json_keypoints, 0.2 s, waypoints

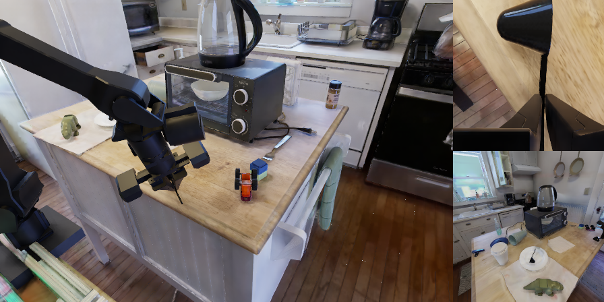R 227 -209 41, 33 7 -94, 79 -56 23, 2. Camera -83 -542 419, 71 44 -55, 51 -86 -2
{"arm": {"points": [187.9, -217.4, 154.0, 218.6, -203.0, 38.4, 235.9, -215.2, 43.5]}}

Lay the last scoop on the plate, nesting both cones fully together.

{"arm": {"points": [187.7, -216.7, 165.1, 219.3, -203.5, 49.7, 235.3, -214.9, 54.5]}}
